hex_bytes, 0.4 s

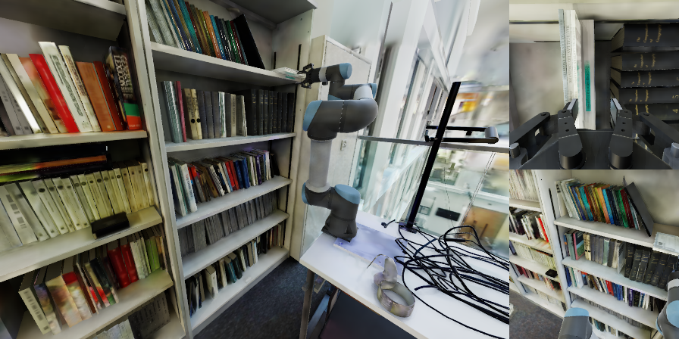R 276 -207 1219, -66 0 75, -1 100 -1, 45. Camera 589, 1 31 95, 100 -2 0

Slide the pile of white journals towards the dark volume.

8037F895280080080078E
